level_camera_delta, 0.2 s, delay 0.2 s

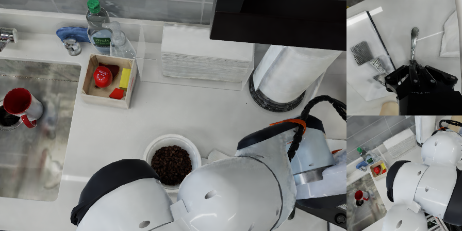R 358 934 92, -1 100 0, -91 -1 41, 8. Camera 948, 0 96 29, 100 0 0

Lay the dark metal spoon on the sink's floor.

R506503502501499499492
